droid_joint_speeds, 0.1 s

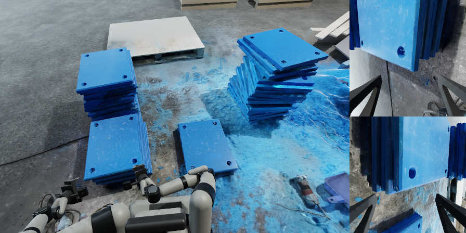R joints -42 16 -91 -133 -26 81 -11, 313 150 327, 63 45 -63, 66 10 74, 89. L joints -63 105 -97 -91 -2 -33 5, 272 487 326, 71 -17 -68, -70 -17 -69, 87. Camera -53 -66 1318, 62 -4 -78, -9 -100 -2

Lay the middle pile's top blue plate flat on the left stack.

done
